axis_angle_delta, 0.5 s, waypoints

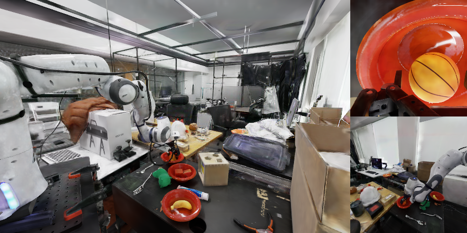R 724 242 42, 29 8 -95, -26 97 0, 78. Camera 179 -564 558, 56 80 -20, 82 -57 0

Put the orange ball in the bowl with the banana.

position: 0.5 0.3 -0.9; rotation: 0.97 0.22 -0.05 0.9; gripper: 7.8
